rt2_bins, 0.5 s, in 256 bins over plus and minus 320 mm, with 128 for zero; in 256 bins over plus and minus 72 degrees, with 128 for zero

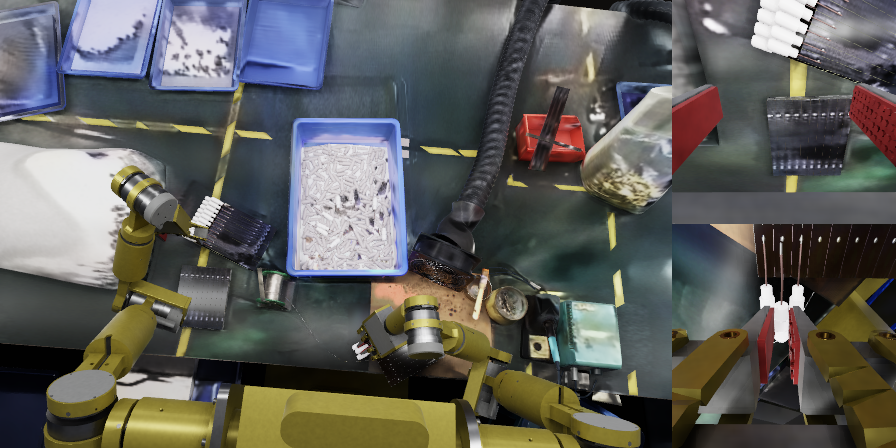R 192 -52 60, -15 23 -96, -84 -54 1, 10. L 413 421 131, 1 0 -100, -2 -100 0, 83. Camera 79 30 1268, 34 1 -94, 8 -100 2

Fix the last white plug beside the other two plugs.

0 128 128 125 128 128 128 232 128 128 128 128 128 128 0
